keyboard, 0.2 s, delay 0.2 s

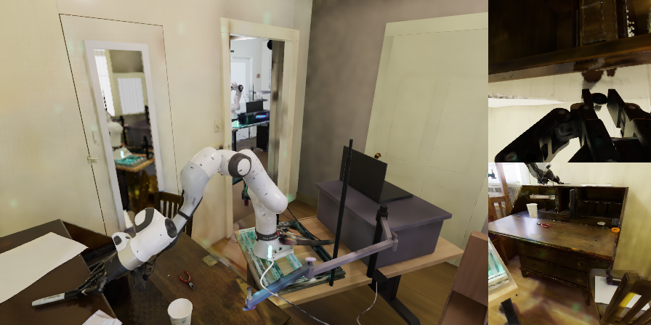R -519 665 640, -82 52 -25, 30 1 -95, 22. Camera 940, 0 34 94, 100 0 0

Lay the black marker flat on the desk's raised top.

> r1 x22
